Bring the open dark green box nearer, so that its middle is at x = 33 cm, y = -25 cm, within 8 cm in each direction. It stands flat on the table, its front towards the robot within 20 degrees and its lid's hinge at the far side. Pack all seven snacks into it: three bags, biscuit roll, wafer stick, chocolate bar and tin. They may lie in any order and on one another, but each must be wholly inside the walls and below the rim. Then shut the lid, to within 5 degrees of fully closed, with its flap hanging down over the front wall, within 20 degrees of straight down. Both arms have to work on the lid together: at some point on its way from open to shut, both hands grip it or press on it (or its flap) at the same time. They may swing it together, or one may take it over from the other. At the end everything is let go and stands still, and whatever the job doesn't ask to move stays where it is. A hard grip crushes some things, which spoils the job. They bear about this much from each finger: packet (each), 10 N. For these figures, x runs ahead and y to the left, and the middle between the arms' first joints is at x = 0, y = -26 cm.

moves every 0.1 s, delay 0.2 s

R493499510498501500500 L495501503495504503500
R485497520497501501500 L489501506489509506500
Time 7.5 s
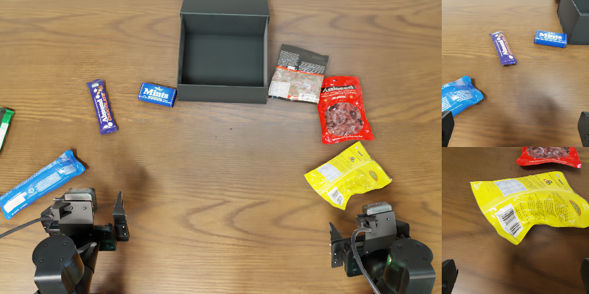C570 R563703291488561579598494519090 L444695299500541591600501499090

R476498534492505502500 L483500511480519510495
R473497545490510502500 L484491516476530513495
R468491555490513502500 L483487521473539516494
R465485562492514503500 L480487524473544519500
R461481566494513504500 L472487526474545521494
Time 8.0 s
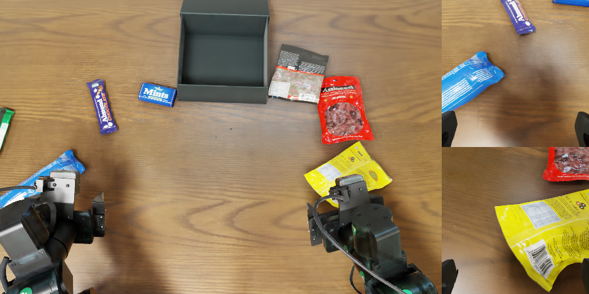C570 R552704303485568572597496524090 L434700300504569572599505490085

R458481567494512505500 L464489526474544523500
R455479568495510505500 L460493524475540524495
R453481568494510505500 L458496522475537524500
R453483566494509505500 L466501516477532521500
R451483567494508505500 L472504513480528519500
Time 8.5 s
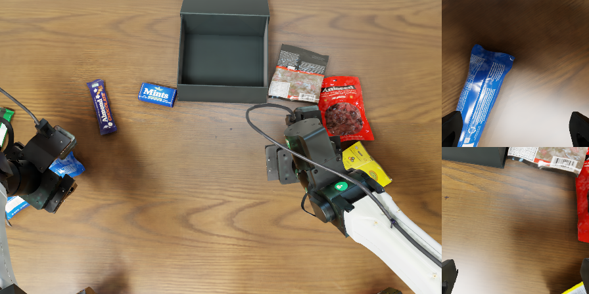C570 R535701329492579561599499514090 L423699308516595526580502440077

R451484566494508505500 L477510509487519514500
R449485567494508506500 L480515509492513511500
R450486562494507507500 L486517506496508507500
R452488558495506507500 L491517506499505504500
R459494547496505506500 L496511504500503503500
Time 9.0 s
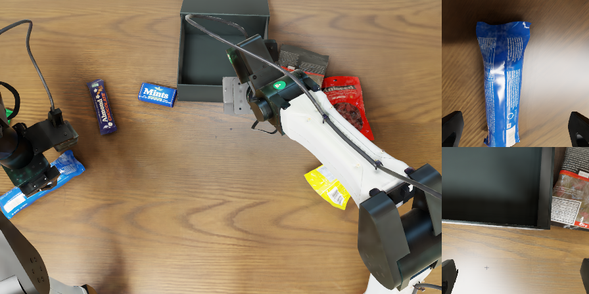C570 R517697357497587550600501504090 L415703312504600500561497421077

R465500538497504506500 L499509499498502501500
R476509522498503505500 L500507498497502500500
R484514512500502504500 L501506499
R490511504500501503500 L501505499
R491505503 L500504499
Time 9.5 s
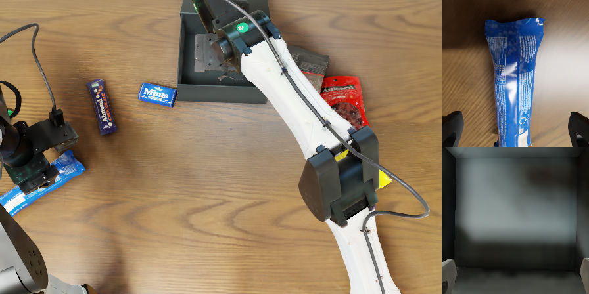C570 R506696373496590544600505499090 L413706313502600501559500419077

R493506500 L501503499
R494506500 L501502500
R494506500
R494506499
R495506499
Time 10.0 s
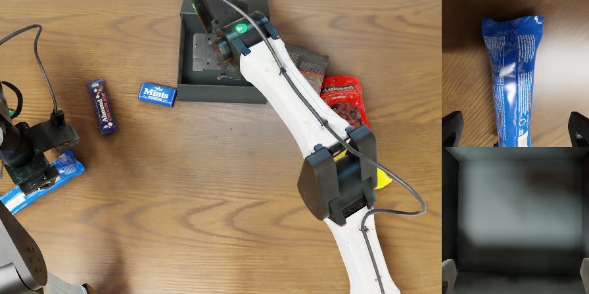C570 R505697374495589545600506499090 L413707313502600499558498419076

R496505500
R499504500
R500502501
hold
hold
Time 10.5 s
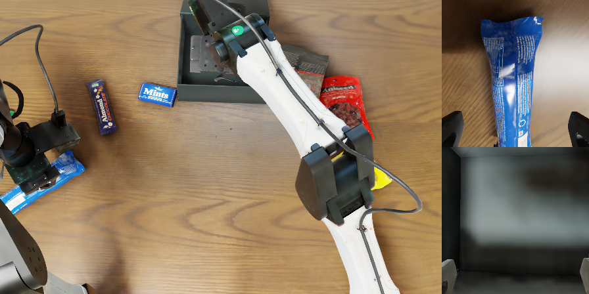C570 R503699374494589544600507498090 L413707313502600499558498419076

hold
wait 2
R501511498 L494507497501499500500
R500524496 L488514495500498500500
R503538490 L487522491
R502536488 L486526489
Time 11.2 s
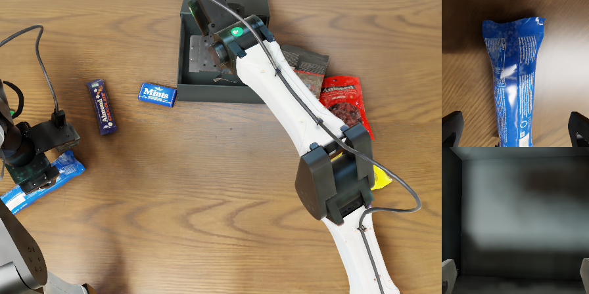C570 R503702374494589545600508498090 L413708313501600500558499418076

R503519481498498499500 L489528489
R504508472494497498500 L490528490
R506508462490494497500 L492523490
R506507458488492496500 L493518490
R509506451485490496500 L494510493
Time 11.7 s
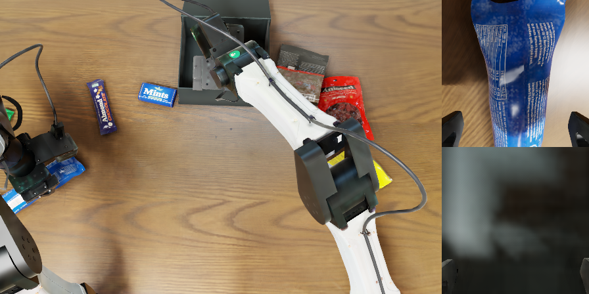C570 R504714371495589545600505500090 L409718312502600500558499419076

R510505446484488494500 L495505495
R510503443484487494500 L496503496
R510503441485487494500 L496502496
R508504437487489495500 L496502496
R507503436489491497500 L497502496
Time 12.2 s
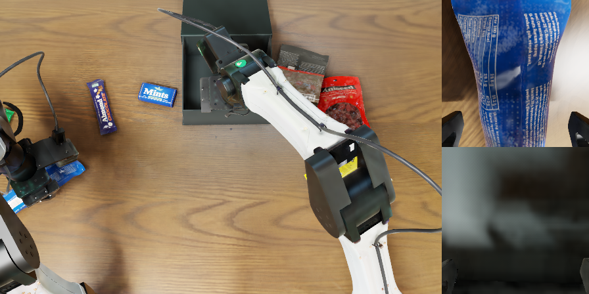C570 R508714358497594533600502505090 L409721311502600499558498418076

R507499436490494498500 L498501498
R507494439492496499500
R507490443494498500500
R506489446495499501500
R505489452496501502500
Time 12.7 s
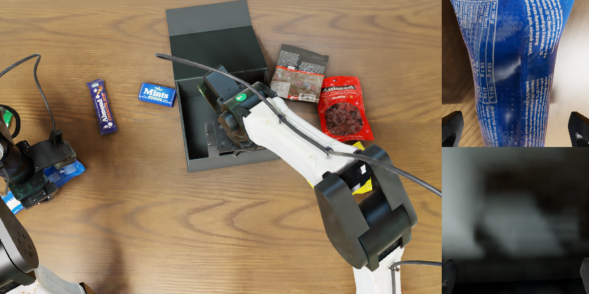C570 R512718332501599516599497514090 L408722310502600499559498419076

R504490457497503502500
R503491459498504502500
R502491460499505502500
R502491466500505502500
R502492472500504502500
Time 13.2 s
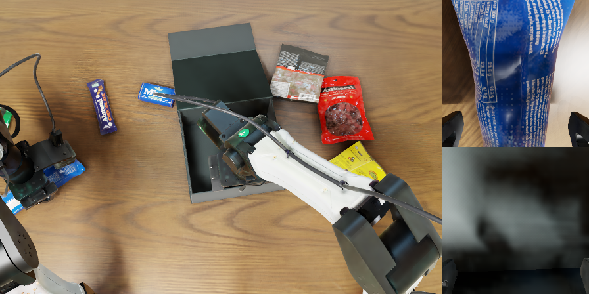C570 R513718315501599511599497513090 L407722310502600499559498419076

R501486493500503502500
R500480510
R498461519
R496447523502501503500
R497445521503500502500
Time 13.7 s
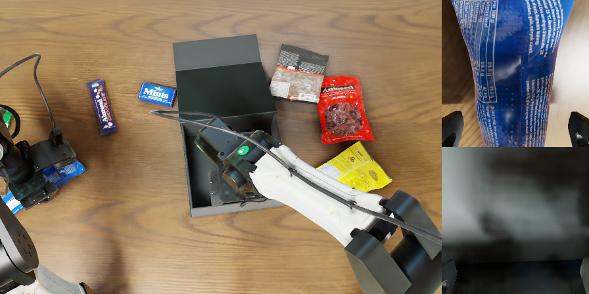C570 R513714308502600508599497510090 L407722310502600499559498419076

R497448518503499502500
R498460513502499502500
R500470512
R501484507
R502491505
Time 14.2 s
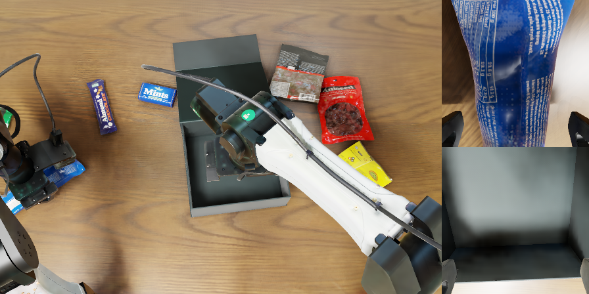C570 R512695314500600510600499509090 L407722310502600499559498419076

R502495503
R502495502
R502494503
R502494503
R502495502
R502497501
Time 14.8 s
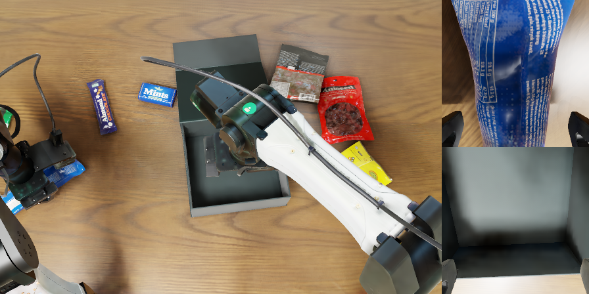C570 R512693315500600510600499509090 L407722310502600499559498419076

R501498500
R500498500
R500498500
R500498500
R500498500
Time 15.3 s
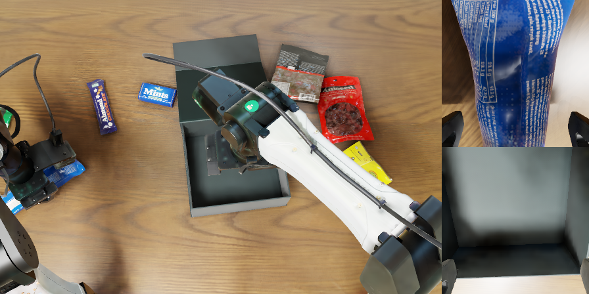C570 R512692316500600510600499510090 L407722310502600499559498419076

R500498500
R500498500
R500498500
R500498500
R500498500
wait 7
R500505510 L500500500501500500466
R499511520499499500500 L500500500500500500466
R499523534 L501500500500500500484
R498538543496497498500
R499549543494497497500
R499550539494496497500
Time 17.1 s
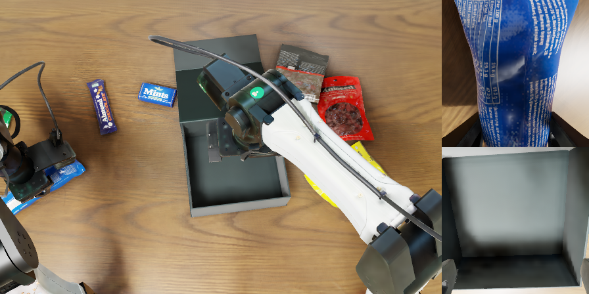C570 R512692323498599512600501508090 L407722310502600499559498419045

R500548526496496498500
R502548515497497499500
R508541505496497498500
R516538497494498497500
R521533496494499496500
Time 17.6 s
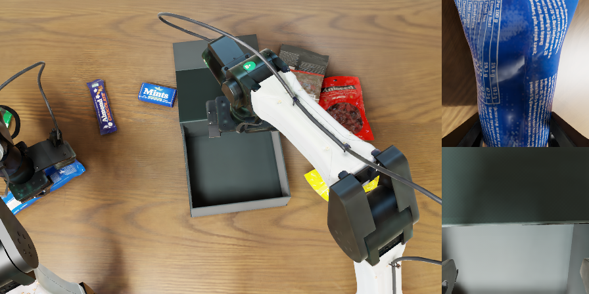C570 R512704338498599512599501510090 L407722310502600499559498419044

R522528496494499496500
R520522496495499497500
R518519497496498498500
R516518495496499497500
R513515495497499497500
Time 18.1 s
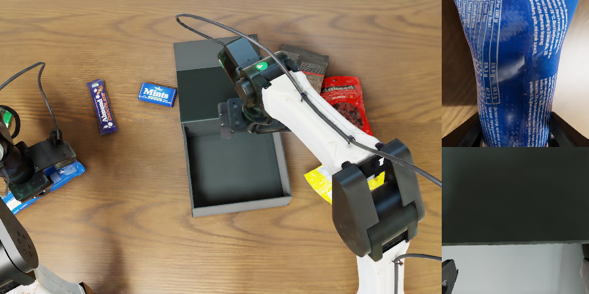C570 R518710339498600509599501511090 L407722310502600499559498419044

R509512495498500497500
R507512495498500497500
R507511496498500497500
R507511496498500497500
R507509496498500497500
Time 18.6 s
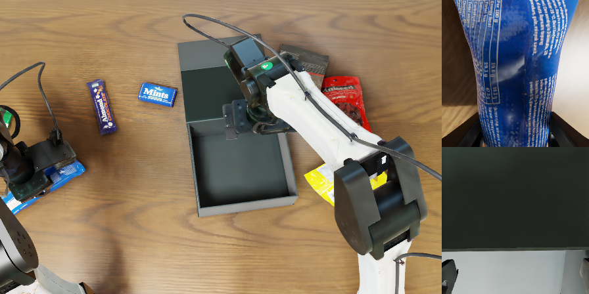C570 R519712339498600508599501512090 L407722310502600499559498419044

R506507498
R504505500
R503504500
R502504500
R501504500
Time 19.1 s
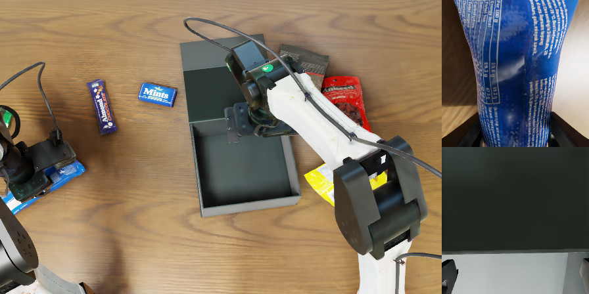C570 R521714338499600506599500512090 L407722310502600499559498419044

R501503499
R500503499
R500503499
R500503499
R500503499
R500503499
R500503499
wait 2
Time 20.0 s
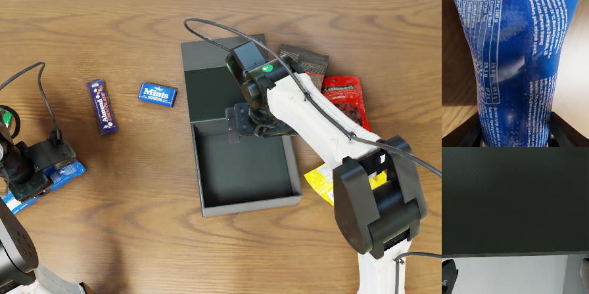C570 R521714338500600506599499512090 L407722310502600499559498419044

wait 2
R498491501 L499488502
R497482503 L499476504
R497467506 L510461509502503501500
R495455510503500503500 L517450518506506503500
R500457521506503505500 L534440519507510504500
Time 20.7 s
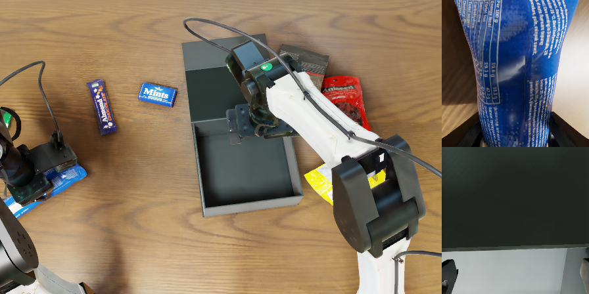C570 R522713337502600503599498512090 L409720307504600494559493419044

R505464528508505506500 L545436518507511503500
R518476543509511508500 L555441518507511502500
R527486553509514510500 L560448519507510502500
R534494561509517511500 L569464519506509501500
R534495565510518513500 L574476518505508501500
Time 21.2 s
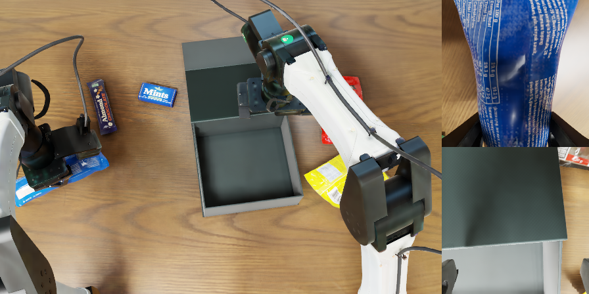C570 R528702347500600509600500503090 L427699310502600495543495410044

R529493563511517513500 L577483517504508500500
R524492560511517513500 L577485516504507500500
R514501546509512511500 L578489516503506499500
R506511534507509510500 L579492515501506499500
R497513519504504508500 L575493514501505500500
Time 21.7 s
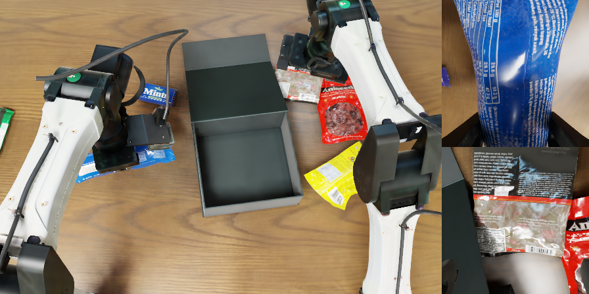C570 R548705371494598521597511478090 L459691315500600499524499403044

R492510510503502506500 L571493514501505499500
R490504504502501505500 L557499512501504499500
R491500500501500504500 L546504511501503499500
R492495501501500504500 L529510507
R492493502501500504500 L518513506
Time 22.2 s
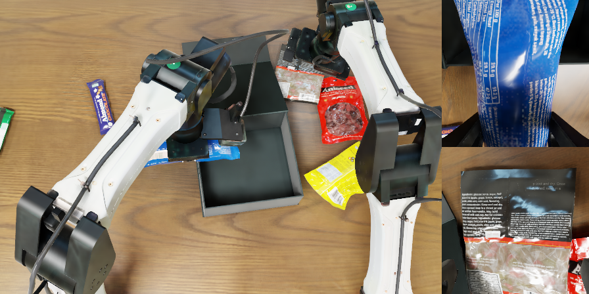C570 R550711377491596525595516473090 L486690318500600499511499401044

R492492502501500504500 L510509505
R492492502502500503500 L506507502
R493493503502500503500 L504506500
R494493502 L505506500
R496493503 L505505501
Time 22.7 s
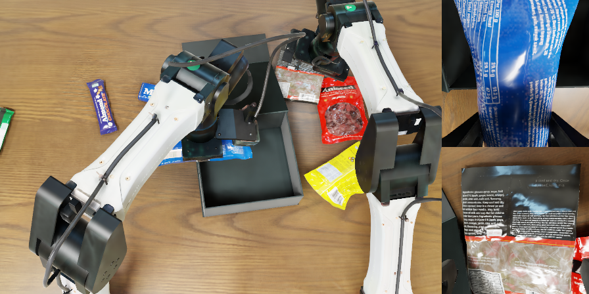C570 R550712377489596525595518473090 L491692319500600499510499401044

R497493503 L505505501
R499493503 L504505500
R499493503 L504502501
R500494503 L502500500
R500494503
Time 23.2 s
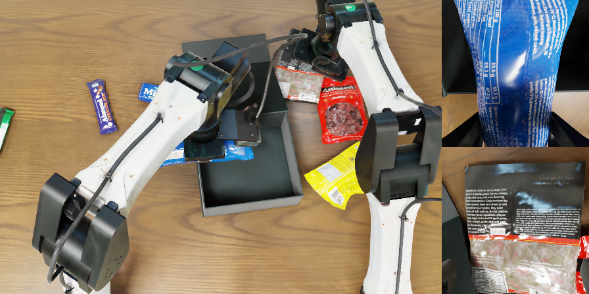C570 R549712377488596525594519472090 L492694319500600499511499401044

R500495502
R500495501
R500496500
R500496500
R501497500
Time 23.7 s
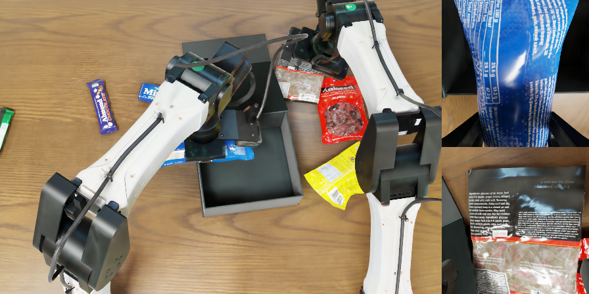C570 R549711378487596526594520472090 L492694319500600499511499401044

R501497500
R500497500
R500497500
R501497500
R501498500
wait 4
L512500507504499500500
L522501513507499501500
L536502521512498502500
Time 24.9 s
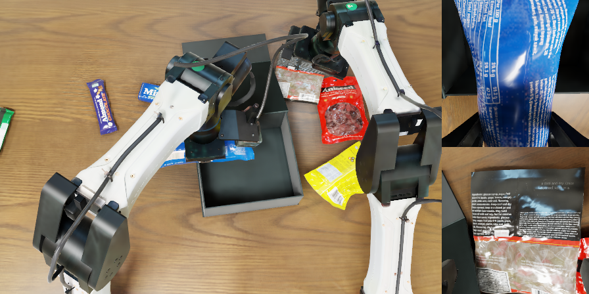C570 R549710378487596526594520473090 L493694319500600499511499401044

L540502526515497503500
L534502526515496504500
L526502524514495504500
L512505519510495504500
L504508515508495504500
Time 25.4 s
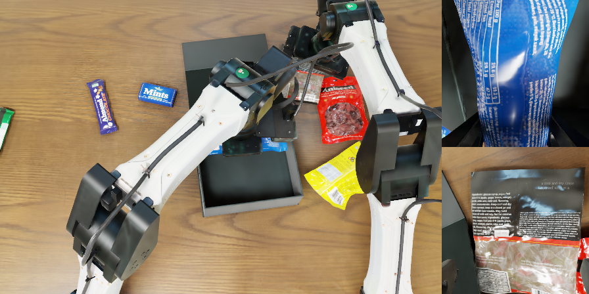C570 R549710378487596526594520473090 L510696325501599511509511401044

L497511511505496503500
L495515508504497503500
L491527506502498504500
L487538506501498505500
L486540507500498505500
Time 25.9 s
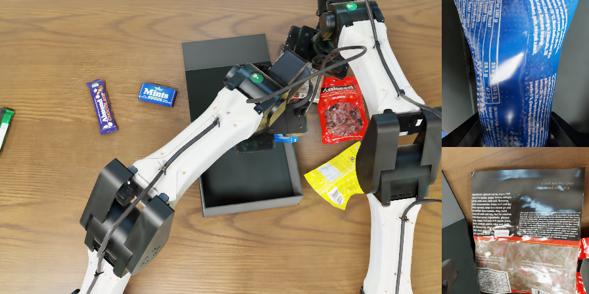C570 R549710378487596526594520473090 L514700330502598519512518402044

L484539507499499506500
L486531507500499505500
L487525508500499505500
L486520507500499505500
L487519507501499504500
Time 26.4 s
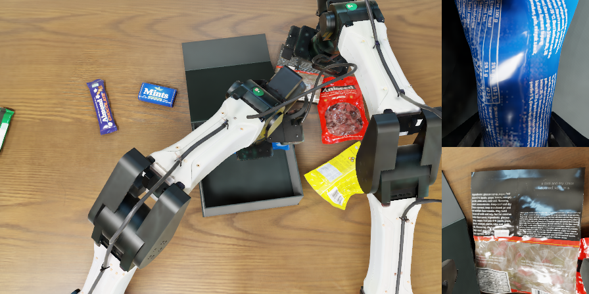C570 R549710378487596526594520473090 L515714331501598519512518402044

L486514506501499504500
L486510505500499504500
L487506504500499504500
L487505504501499504500
L487505505501499504500
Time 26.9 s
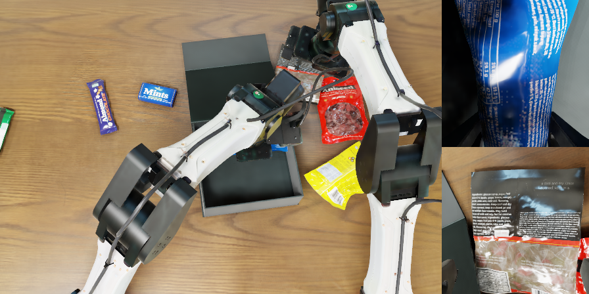C570 R549710378487596526594520473090 L515718332501598518512518402044

L487505505501499504500
L488504504501499504500
L492503502
L496502501
hold
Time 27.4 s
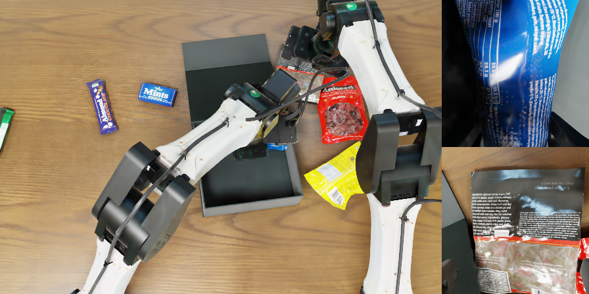C570 R549710378487596526594520473090 L512719333498598519513519403044

hold
hold
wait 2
L500500500500500499508
L500500500500500500508
L500499500499500500505
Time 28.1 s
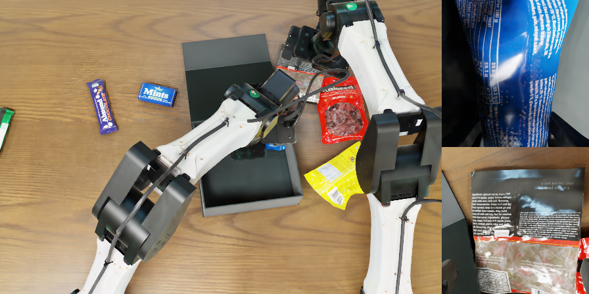C570 R549710378487596526594520473090 L512719333497598519512520403046

hold
hold
hold
R503508504500500502500 L502490502
R507516508501499504500 L504481504
R506524511500499503500 L506465505
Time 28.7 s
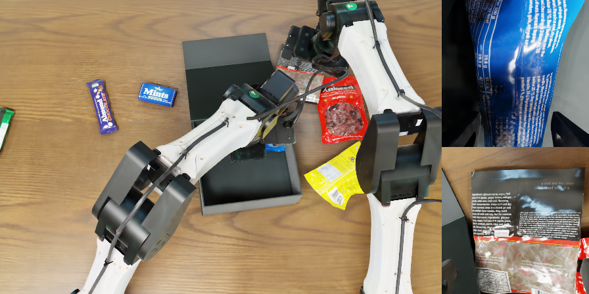C570 R549710378487596527594520473090 L511719333496598519512519403051

R508534509497499502500 L506455505
R500537508496499501500 L505450505502500497500
R492532510496499500500 L504448506503500496500
R489522509497499499500 L497458508503495494500
R490517508498500498500 L491468511502489492500
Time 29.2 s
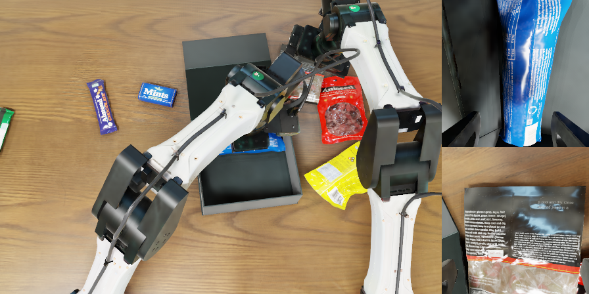C570 R551715382485595528594522473090 L511707334494598517512517402051

R491519503496500492500 L472479516500477488511
R494523499493500487500 L459482523499467483511
R498526497493501484500 L447486525497458479514
R502526498494501483500 L443488525497453476510
R504523494495502486500 L444491524496451475513
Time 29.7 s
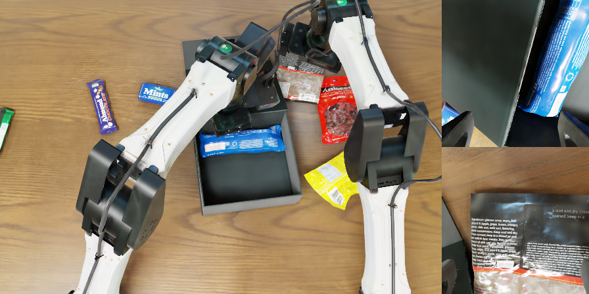C570 R547716384491596526595516474090 L498701342498599514537514408064

R504521492497502489500 L447491523495451475509
R504519492497502492500 L455491521495455476511
R503516492497502495500 L462492520496459478507
R501506498499502497500 L477498516497467481507
R500505498 L488503514498473484500
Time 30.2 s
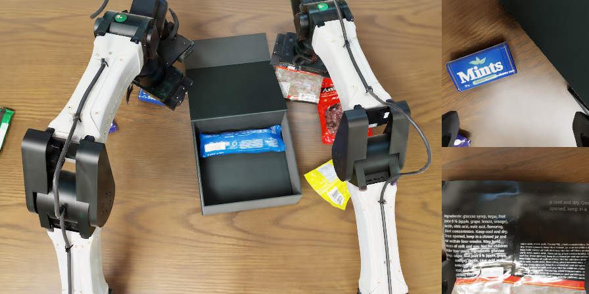C570 R548722382504598521597502474090 L469702354513598513586495449084

R500504499 L498517510498483488500
R499504499 L502530504498491491500
R499504499 L504534497496496494500
R499504499 L505530493495498496500
R500504500 L506517494497499496500
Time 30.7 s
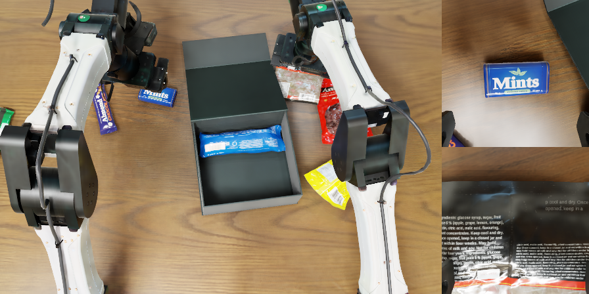C570 R548722381506598521596500473090 L461706360522596520595483474089

R500504500 L506508496498499497500
R500504500 L506505496498499497500
R500504500 L506504497499499497500
R500505499 L505503497499499497500
R500505499 L505504496498499497500
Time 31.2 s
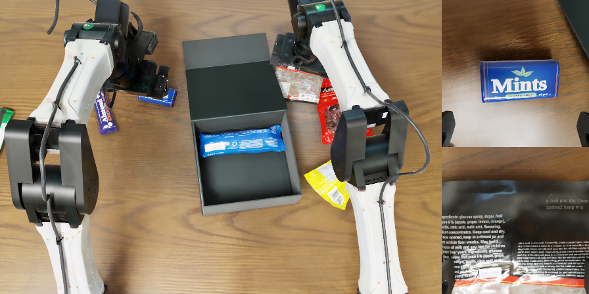C570 R548722381506598521596500472090 L461711359523596518595482475089

R500505499 L505502497498499497500
R500504499 L504501498
R500503499 L503502498
L501502498
L501502498
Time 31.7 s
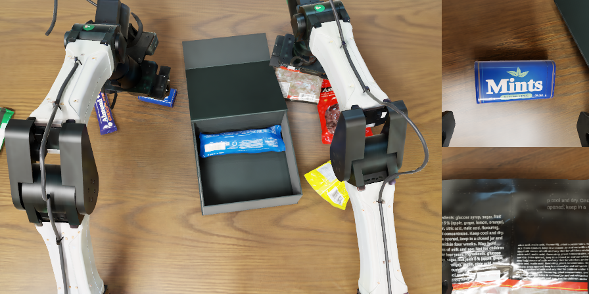C570 R548723381507598520596499472090 L462711359525595517595479476089

hold
hold
hold
R500500499500499500486
R500500499500500500486
R500498500500500500493
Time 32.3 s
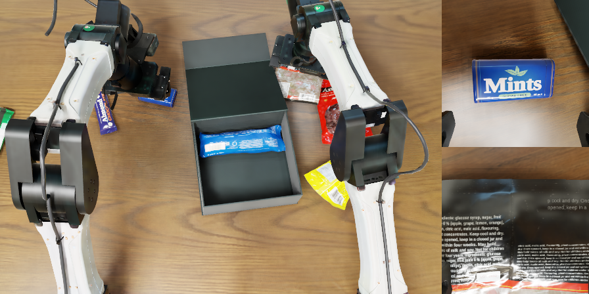C570 R548723381507598520596499472086 L463712359525595517595479477089

R500497500
R500497501
R500497501
R501492502501493500500 L500508503500500499500
R502486504501487500500 L500516506500499497500
R504479504501481500500 L502522508500500497500
R505472506502477501500 L502523508
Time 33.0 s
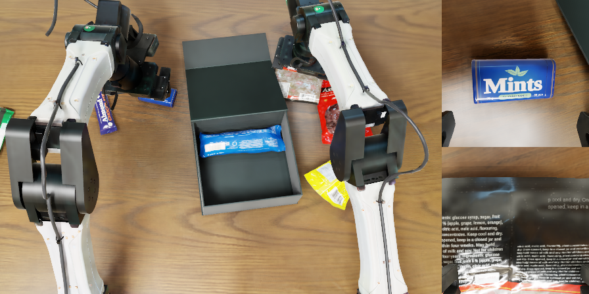C570 R548724381507598520597499475078 L463713359526595516595478477089

R505467507503475502500 L507514507
R508463507503474502500 L511506505501499500500
R506454504506474502500 L510501504502499504500
R503449503509474503500 L508502504503499507500
R496441492511470503500 L504505504504500514500
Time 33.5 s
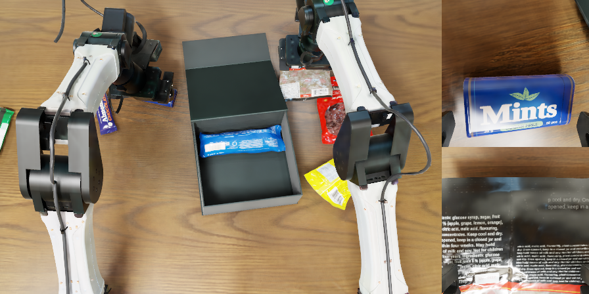C570 R549719380503598517600497499077 L464721361527595515595476478089

R491430485513466504500 L499508504505500519500
R479438467509461504500 L496507504505499519500
R468453454505457504500 L495506504505499517500
R460471442500454503500 L493502504504498512500
R449480436498450504500 L493500504503499508500
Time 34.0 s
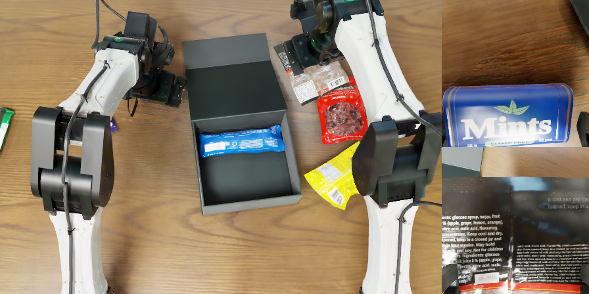C570 R547703375494597523594498534077 L467723361516597518596489476089

R446481433498449504500 L494499503502499505500
R449479431499450505500 L495499503502499504500
R451478430499450505500 L497498503502499503500
R452478430498450506500 L497498503502499503500
R455481435498453506500 L498498503502499503500
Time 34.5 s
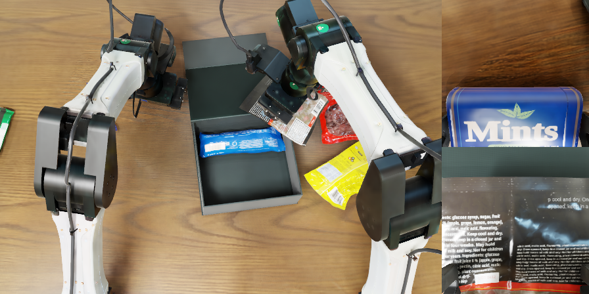C570 R528699348483598508559504581077 L466724361509598519597496476089

R458483439498457506500 L499498502
R468490452498465506500 L501498501
R476495462498472506500 L502498500
R487502477499483505500 L502497501
R493505486500491505500 L502497501
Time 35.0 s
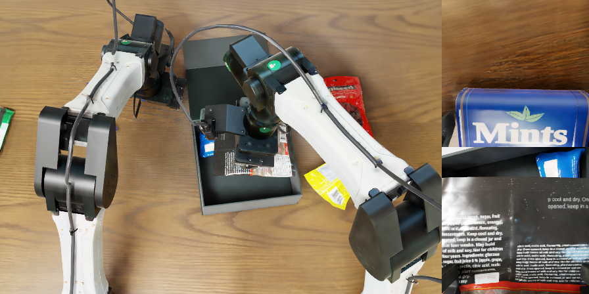C570 R509696320482598489501511599077 L465725362505598521597500477089

R495500493501496505500 L502497501
R496493495501498505500 L502497501
R495488496501498505500 L502497501
R495488497501498505500 L502497501
R495488497501499505500 L502497501
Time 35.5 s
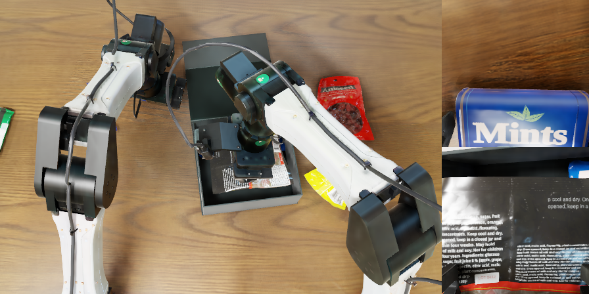C570 R508701315484598485491514599077 L465725362505598521597500477089

R494488497501499505500 L502497501
R495489497501499504500 L502497501
R497493498501499503500 L502497501
R498497499 L502497501
L502497501
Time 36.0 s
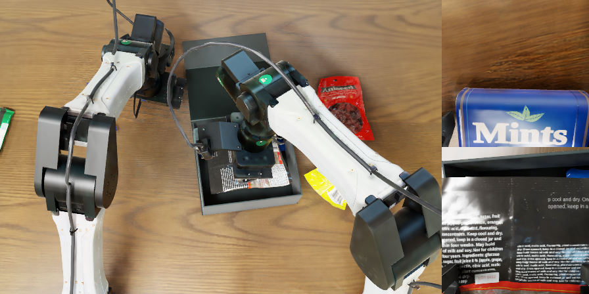C570 R507698315480597486489512599077 L465725362505598521597500477089

L502497501
L501497501
R500513499 L502497501
R499525498 L502497501
R497536495 L501497501
R496540494 L502498501
